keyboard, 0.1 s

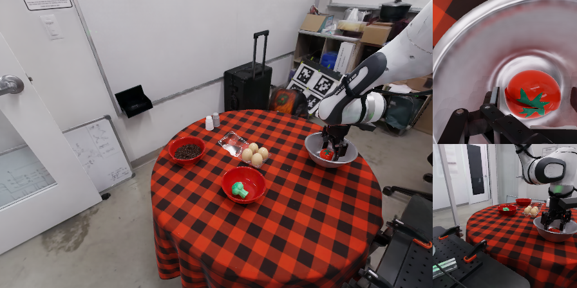R 450 618 670, 2 100 -2, 8 -2 -100, 77. Camera 651, -2 63 78, 100 4 0

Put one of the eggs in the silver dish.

-
